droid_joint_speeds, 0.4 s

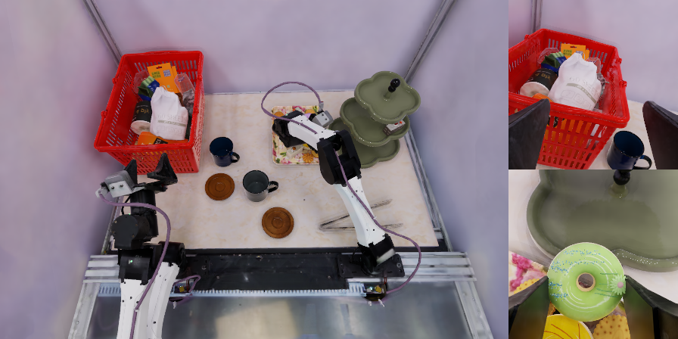R joints 28 148 121 -79 75 108, 477 -219 56, 40 -88 -27, -91 -41 -2, 64. L joints -5 5 27 -3 -14 -10, 206 323 345, 94 15 31, 7 -97 25, 86. Camera -170 27 954, 49 3 -87, 0 -100 -4

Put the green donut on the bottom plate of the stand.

[0.00, -0.01, -0.02, 0.04, 0.00, -0.03, 0.39, 0.00, 0.00, 0.00, 0.00, 0.00, 0.00, 0.00]
